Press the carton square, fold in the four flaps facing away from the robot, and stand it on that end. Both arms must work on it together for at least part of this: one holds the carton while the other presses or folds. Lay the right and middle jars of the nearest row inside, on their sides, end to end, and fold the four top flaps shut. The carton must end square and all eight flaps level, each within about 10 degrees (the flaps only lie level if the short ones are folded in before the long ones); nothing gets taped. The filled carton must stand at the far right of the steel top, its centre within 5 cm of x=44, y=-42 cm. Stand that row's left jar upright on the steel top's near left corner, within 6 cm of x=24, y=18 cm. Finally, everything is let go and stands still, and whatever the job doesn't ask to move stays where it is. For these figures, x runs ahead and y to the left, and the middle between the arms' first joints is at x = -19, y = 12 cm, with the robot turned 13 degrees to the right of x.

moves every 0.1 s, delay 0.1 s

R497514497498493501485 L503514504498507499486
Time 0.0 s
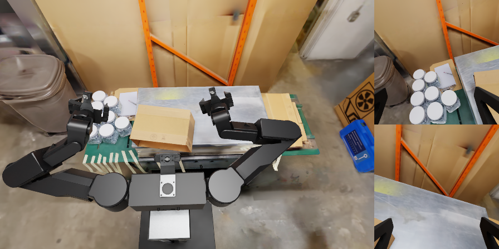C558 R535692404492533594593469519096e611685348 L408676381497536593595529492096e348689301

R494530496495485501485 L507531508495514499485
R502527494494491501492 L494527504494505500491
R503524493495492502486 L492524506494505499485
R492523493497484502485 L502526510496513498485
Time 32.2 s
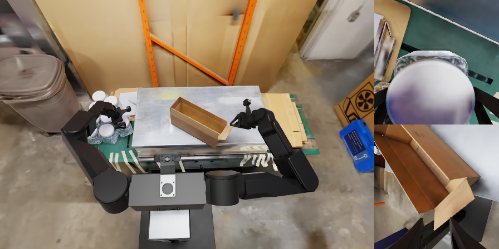C558 R558723382438576518578556528029e627708308 L400790423521598507542497409091e378700360

R480501509514488492500 L497455509
R482499508513489493500 L497444512504498499490
R480501507511489495500 L494439513505495498490
R483500507510491496500e498496512 L491443508505495498490
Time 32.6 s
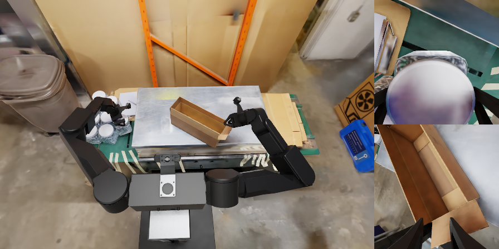C558 R553724385442578523578543546029e626708313 L399778425519598506544497410091e377696359

R484499507510491496500e499491511 L496447505504495498490
R488500506510491494500 L499446503504495499490
R488500506510492494500 L500445503505495498490
R486500506509492495496 L506444502505496497490
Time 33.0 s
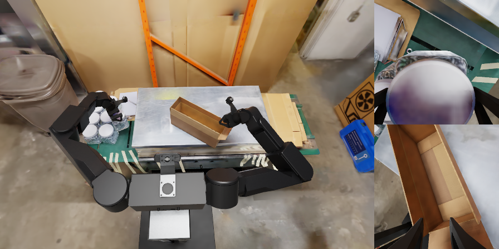C558 R548724387445579528573529561029e625708318 L398763424517598507553497415091e372687354

R481499507510490496500e496499515 L510444501505496497490
R483499507510491496500e497496513 L510446500505497497490
R487500507510492494500 L510445499505497498490
R485501507511491495500 L509444499505495498490
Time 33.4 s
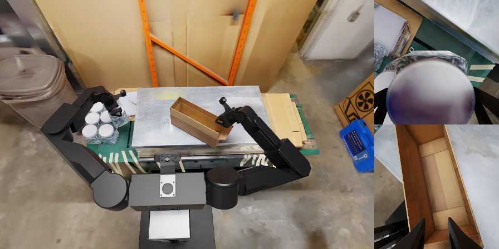C558 R543725390447579532567515573025e624709323 L401750423515598509559498419091e370681350

R482500507510490496500 L510446499505496497490e491481484
R482504507509492496500e495501515 L514447499504497497490
R483507510509493496500e495500516 L517447499504496496490
R485509506506493496500 L518448500506498496490
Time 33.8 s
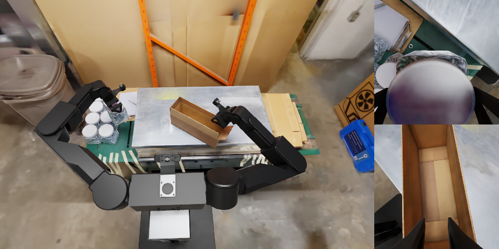C558 R538727392448578536560503580025e622710327 L404740421514599508565496424091e369676347

R483517508503496499519 L523449499505499495490
R483526510502499500519 L526452497503498495490e504473493
R483531508499499501511 L528456497503499496490e507471495
R486524498497499501523 L531458497503500497490
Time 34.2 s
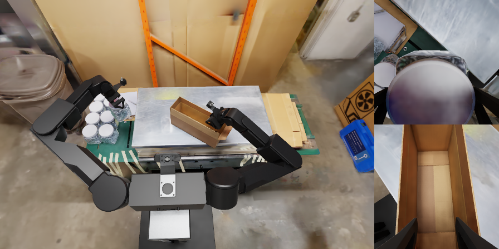C558 R531734394447576537556498583043e620713331 L410729419518598508570493429091e370671346

R489510492499501500523 L540462497502501495490
R491503490501501500513 L541466495501503495490
R490503489501498500519 L541463495502502495490e516474502
R494504494500498500518 L541460496502501495490e517471501
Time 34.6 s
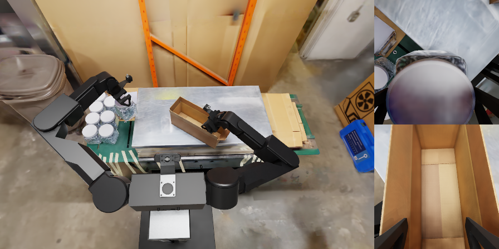C558 R529736391447576537557499582073e619715332 L423723417524597504571485431091e374665348

R498503499500499500510 L538459497503501497490
R505502510500500500510 L538464496502501495490
R512502520499500500509 L538466494501501495490
R518502528499502500506 L538463494502501495490
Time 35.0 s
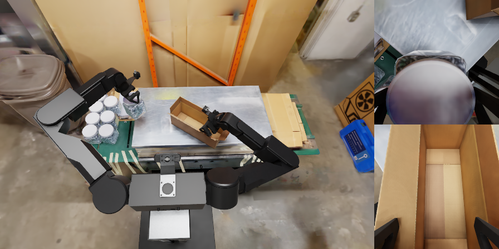C558 R529737392447577536553498585090e619715332 L435717416526597500573481435091e380659351

R522501534499504500510 L541460495503501495490
R521498534500504501510 L543460494502501494490
R519497533500503501506 L540464494502501494490
R514484517500503501480e501490504 L539467493502501494490
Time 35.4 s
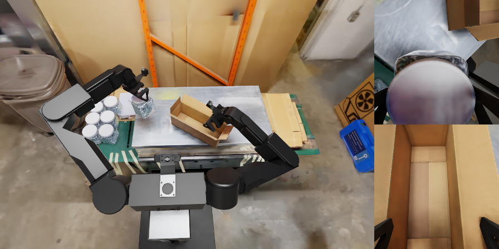C558 R536737402447577535555499584095e619713333 L450710415531595497574474438091e386655354

R508469504500503501480 L538468493502500494490
R506463495502501500489 L539468493502501494490e510499507
R511469487503501500484 L542469492501501494490e511503509
R515475482504502501484 L546473492501501491490
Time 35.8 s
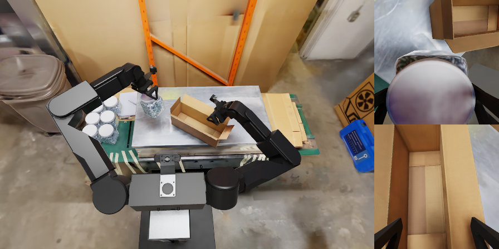C558 R538728401446577535556501583070e620709331 L462706413535594496575470441091e391655358

R518479482503502501491 L540479493501501493490
R521488479503502501487e513477463 L538480492500500493490
R523496476503502501486e513473456 L537480492500499493490e510513512
R530503471501504500492 L538481492500500493490e510519515
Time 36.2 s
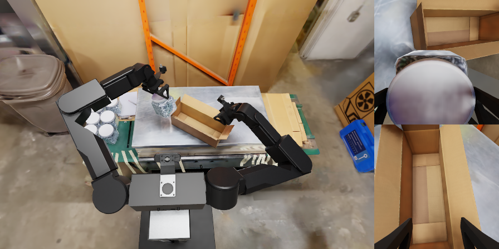C558 R549721392446573542560499580045e626700317 L476705412540591494576463446091e397658363

R518507481 L530482492501502492490
R517505481500501500486 L528482492501502493490
R518502478502501502486 L531481493500499493490
R531505472500504500492 L537482493500499492490e516517513
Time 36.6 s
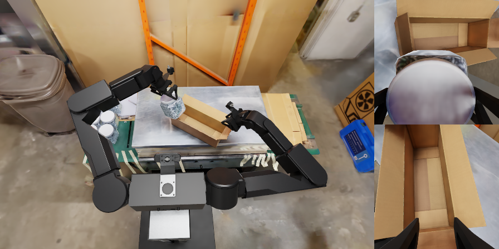C558 R557722384444570544561498579030e628689302 L487705410544589492575458450091e402665369

R523504481500503499500 L530483493501502494490e512520513
R518506482499502500486 L530483493500501491490
R517506478500501502486 L530482495499498493490
R529508474499504499492 L534480496501498492490
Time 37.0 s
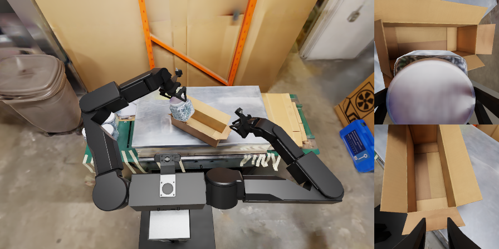C558 R563723377442568546562500578014e626678290 L496707409548587490575453453091e408671373

R524505482499504498500 L529481494501501493490e516513509
R517506487499503499486 L523482494500502494490e512517509
R514505489501502501486 L520483497500500492490
R519504488 L518481499501499493490
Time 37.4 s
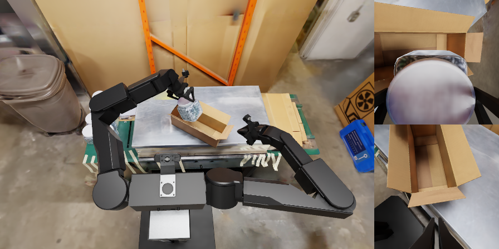C558 R569724371443567548564500576000e623668281 L505708407552585488573449455091e413675376

R518502490500503499500 L517479497502500494490
R513501495 L514479497501500495490
R513500497 L511481498501500495490e506506503
R514499499502502499500 L510481499502500495490e505508503
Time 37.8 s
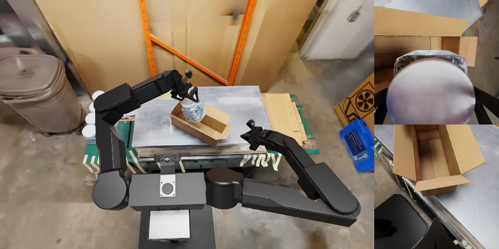C558 R572725366443567547565502576000e621663277 L510707407553584488573448456091e416677378

R514499500502503499500 L511481498501501494490
R514499500501503498500 L511480497502501495490
R513499499501502498500 L511479498502501495490
R512499501 L508480499502501495490
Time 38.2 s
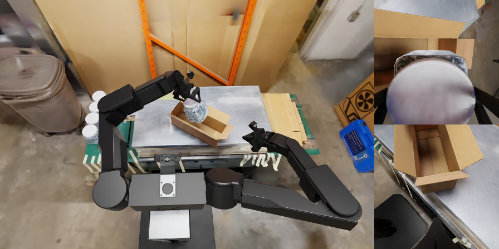C558 R574725364443567548565502576000e620662275 L513708407555583488572446457091e419680379

R511499503501502499500 L504481499502501496490
R509498504 L502481500502501496490
R508499505502502499500 L502480500502501496490
R507499505502502499500 L502480500502501496490
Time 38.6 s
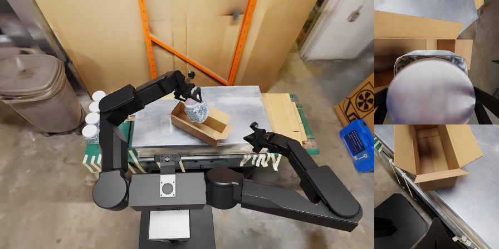C558 R575725364443567548565502576000e619662274 L513708407555583488572446457091e419680379

R507499503 L503480500503501496490
R506499503 L502483500503501497490
R504499502 L501488500
R502500501 L500494500
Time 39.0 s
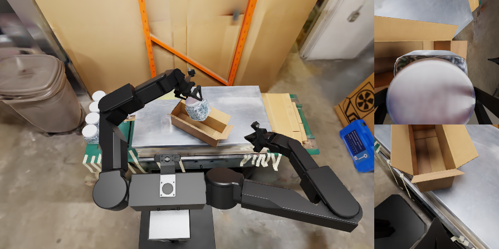C558 R576725365444567549566501575000e619662274 L514703407557581489570445455091e419680379

hold
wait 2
L503514502500499500490
L506528505500497500490
L506534504
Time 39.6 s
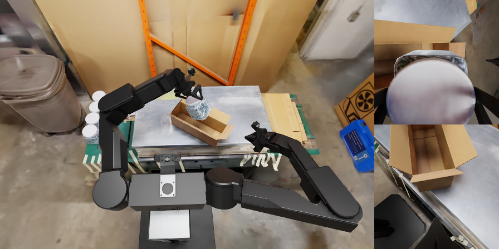C558 R576725365444567549566500575000e619662274 L515705408559580492570444456091e419681379

L505541498
L505541497
L504535496e502528503
L502538493e501530502
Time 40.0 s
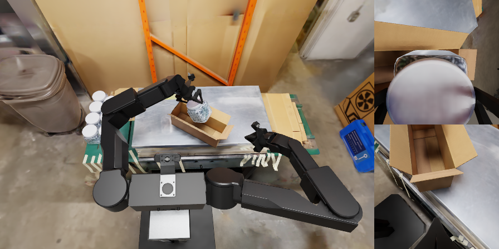C558 R576725365444567549566500575000e619662274 L515719410558581492572444459091e419690380

L505539491
L505531490
L501534492
L499537495
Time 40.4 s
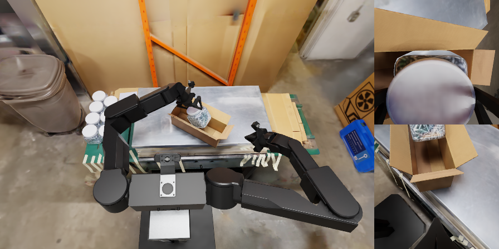C558 R576725365444567549566500575000e619662274 L516730410559580491571443459091e419699381

L498529495
L492526497
L489519503
L487517505
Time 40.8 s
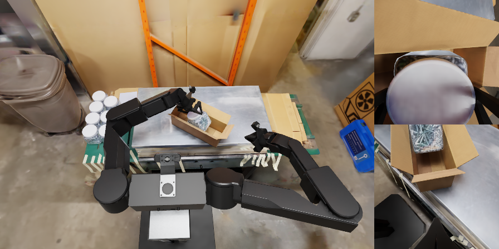C558 R576725365444567549566500575000e619662274 L516738409559580490570443456091e419703380

L486519506
L489518504
L489517503
L491514502
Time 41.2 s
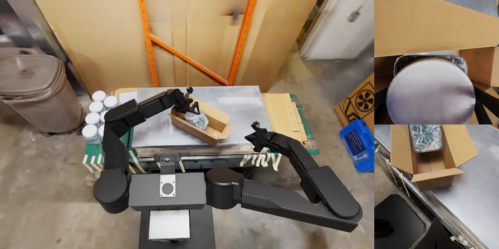C558 R576725365444567549566500575000e619662274 L513742411559580490570443457091e417705380

L493513501
L496514499
L498516497
L497517497
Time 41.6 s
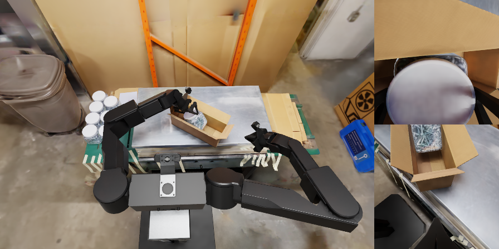C558 R576725365444567549566500575000e619662274 L512744412559580490570443457091e416707379

L497515498
L497511498
L497511497
L497511497
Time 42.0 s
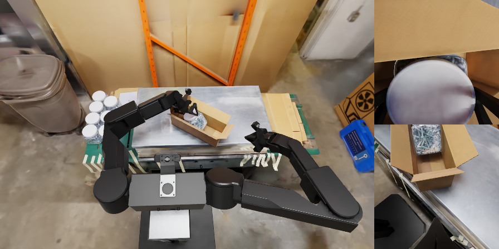C558 R576725365444567549566500575000e619662274 L512746412559580490570443457091e416708379

L497511497
L497511497
L497511497
L497510497
L497510497
L497508498
L497507499
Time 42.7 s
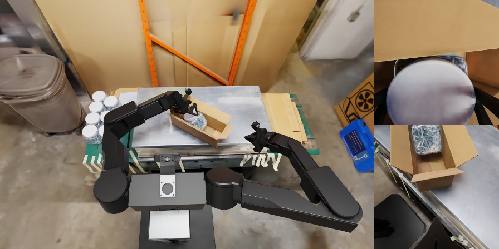C558 R576725365444567549566500575000e619662274 L512746412559580491570444456091e416708379

L498505500
L498503500
L498503500
L498503500
L498503500
L498503500
L498503500
L499503500
L499502500
L499502500
L499502500499500500514
L499502500499500500511
L499502500500499500509
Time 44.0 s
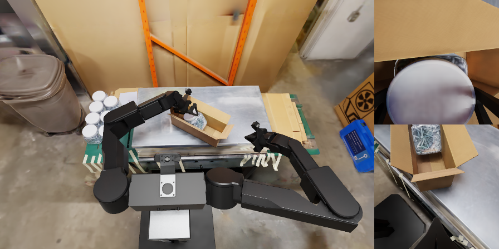C558 R576725365444567549566500575000e619662274 L511746412559580492570444456098e415708379

L502500499
L502500498
L502500499
L502500499
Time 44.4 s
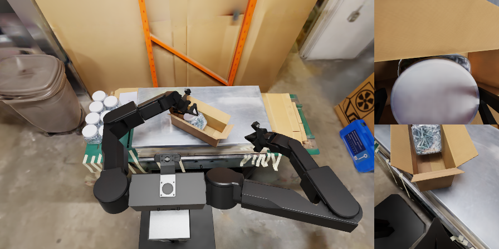C558 R576725365444567549566500575000e619662274 L511746412559580492570444457100e415707379

L497506499503500506500
L492512499507500512500
L488507502510501516500
L485503504510502519500
L485497506510502519500
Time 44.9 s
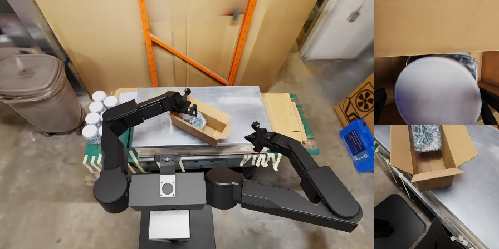C558 R576725365444567549566500575000e619662274 L506746415544590504579463451101e416700380

L485497506510501519500
L487496505510501519500
L489493504511502519500
L494485503507502511500
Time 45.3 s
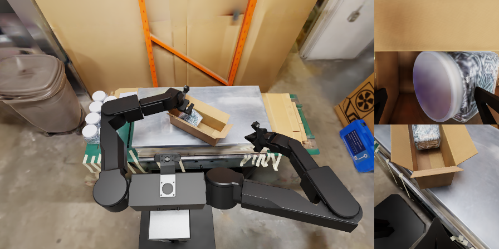C558 R576725365444567549566500575000e619662274 L497746418516597516586494450099e420687380

L499478502502502503500
L502464503500502496500e496472495
L501456504498501493500e491470493
L495445510499500492500
